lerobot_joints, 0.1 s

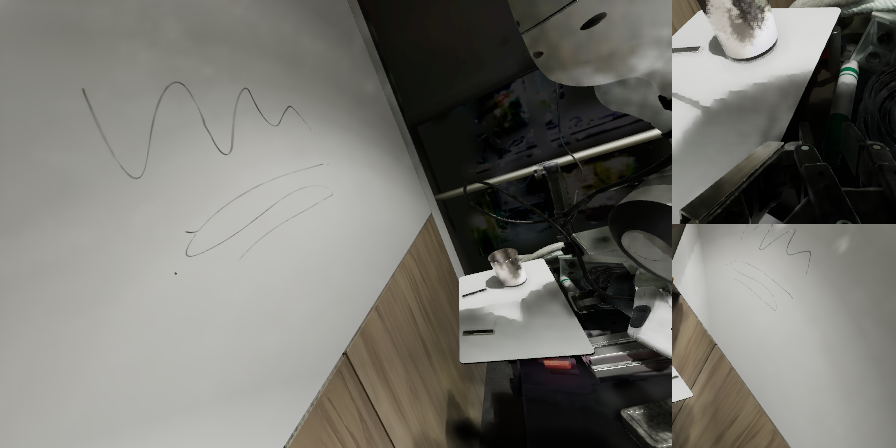R joints 54 24 2 -167 -78 123 25, 213 19 37, 52 -68 -51, -84 -50 -19, 27. Camera 225 594 462, 60 -78 -18, -76 -49 -43
{"j1.pos": 54.5, "j2.pos": 23.8, "j3.pos": 2.0, "j4.pos": -166.9, "j5.pos": -77.6, "j6.pos": 123.5, "j7.pos": 24.9, "grip.pos": 31}

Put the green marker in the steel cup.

{"j1.pos": 53.2, "j2.pos": 25.8, "j3.pos": 0.8, "j4.pos": -166.0, "j5.pos": -79.3, "j6.pos": 126.1, "j7.pos": 25.4, "grip.pos": 31}
